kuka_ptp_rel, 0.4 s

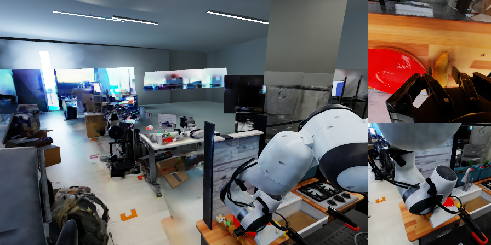R joints 55 69 -23 -99 130 175 -87, 537 194 136, 40 2 -92, -12 99 -3, 48. Camera 12 705 841, 89 -38 -23, -39 -92 0

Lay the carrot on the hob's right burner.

PTP_REL {A1 0.65, A2 0.44, A3 -0.48, A4 0.16, A5 0.89, A6 -0.07, A7 -0.20}
GRIP(44.1)
